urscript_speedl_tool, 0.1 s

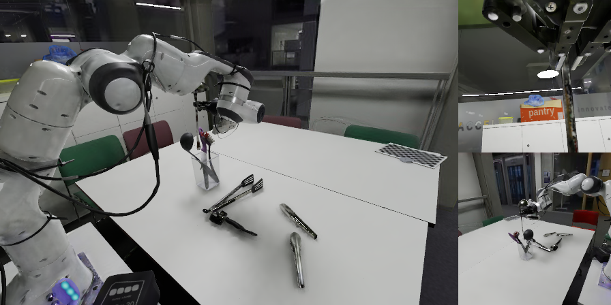R -156 215 1009, -76 -1 65, 65 6 76, 11. Camera 635, -2 42 91, 100 6 0

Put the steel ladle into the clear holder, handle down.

speedl(in_tool([-0.003, 0.002, 0.005, 0.00, 0.00, 0.00]), a=5)
rq_move(255)
